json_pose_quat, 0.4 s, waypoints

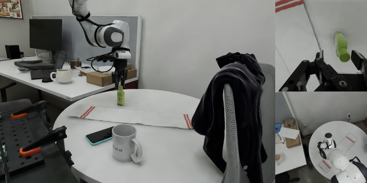R 615 237 110, -2 -4 -100, 89 45 -4, 58. Camera 100 -524 404, 61 72 -32, 77 -63 5
{"arm": {"position": [0.615, 0.237, 0.110], "rotation": [0.000, -0.525, -0.851, 0.021], "gripper": 0.058}}

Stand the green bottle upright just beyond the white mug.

{"arm": {"position": [0.626, 0.243, 0.071], "rotation": [0.000, -0.524, -0.852, 0.000]}}
